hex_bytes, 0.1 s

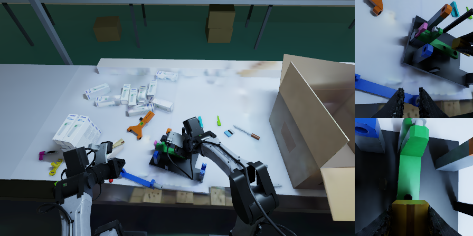R -3 765 425, -47 83 31, 29 -19 94, 30. L -223 659 305, 39 66 64, 90 -43 -10, 17. Camera 872, -1 78 62, 100 1 0

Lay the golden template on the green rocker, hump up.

7E580082180B803815FFF801805804800800800D1C
